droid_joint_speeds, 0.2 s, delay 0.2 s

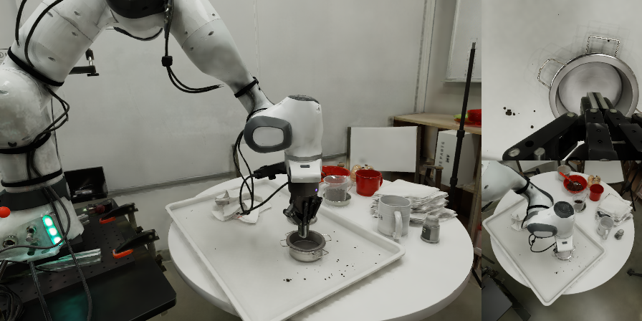R joints -11 45 -17 -108 25 149 41, 538 -299 70, 0 1 -100, 100 7 0, 3. Camera 47 -792 485, 51 81 -29, 83 -56 -7

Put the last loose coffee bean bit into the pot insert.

[-0.03, 0.07, 0.02, 0.04, 0.02, 0.04, -0.02, 1.00]
